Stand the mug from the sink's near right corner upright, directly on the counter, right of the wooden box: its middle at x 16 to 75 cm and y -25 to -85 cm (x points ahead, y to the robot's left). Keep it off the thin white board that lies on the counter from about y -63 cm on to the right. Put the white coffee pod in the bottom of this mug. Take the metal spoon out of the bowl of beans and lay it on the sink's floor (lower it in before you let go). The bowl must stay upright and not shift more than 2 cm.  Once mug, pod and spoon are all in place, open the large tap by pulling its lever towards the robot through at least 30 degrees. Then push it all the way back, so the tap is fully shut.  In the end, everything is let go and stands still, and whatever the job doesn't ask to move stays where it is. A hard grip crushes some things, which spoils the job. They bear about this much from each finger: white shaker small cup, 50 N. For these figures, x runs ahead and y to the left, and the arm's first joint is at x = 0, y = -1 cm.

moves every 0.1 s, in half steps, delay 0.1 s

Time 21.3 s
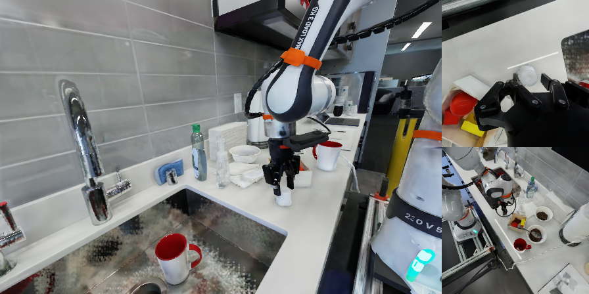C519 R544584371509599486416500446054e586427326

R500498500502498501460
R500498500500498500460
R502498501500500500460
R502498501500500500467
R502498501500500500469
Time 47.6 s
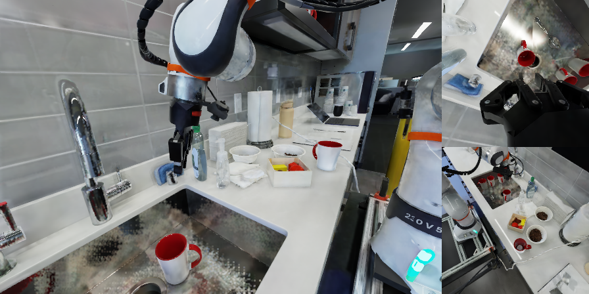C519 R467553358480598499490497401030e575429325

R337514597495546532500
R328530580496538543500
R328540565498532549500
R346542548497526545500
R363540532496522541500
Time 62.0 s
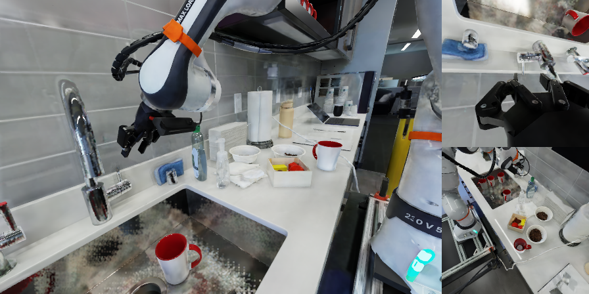C519 R429548377442581512459484410050e555438340

hold
hold
R496498499
R496496499
R496498501
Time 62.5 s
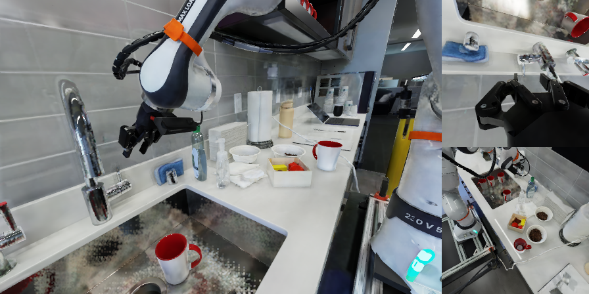C519 R430549377443581511459484410050e556438340

R496498501
R495500503
R496500501
hold
hold
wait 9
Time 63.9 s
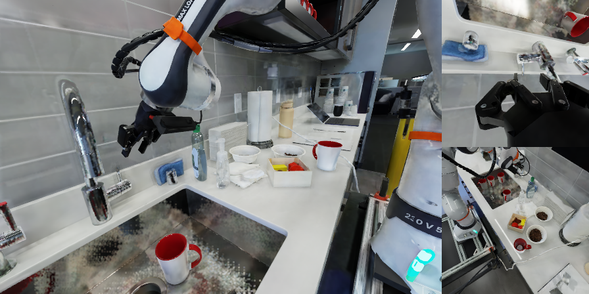C519 R429548377443581511459483410050e556438340

hold
hold
hold
hold
hold
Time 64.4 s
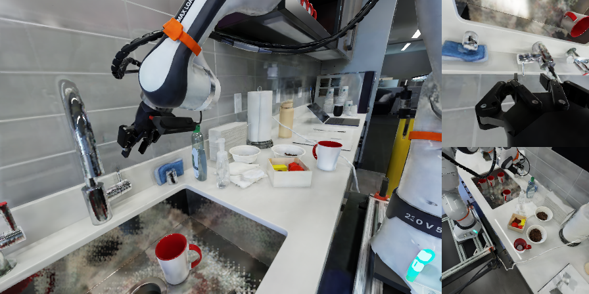C519 R429548377443581511459483410050e556438340

hold
hold
hold
hold
hold
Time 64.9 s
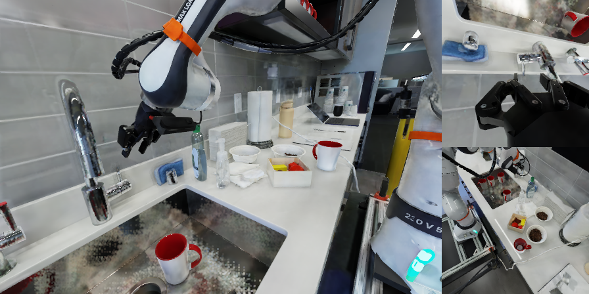C519 R429548377443581511459483410050e556438340

done
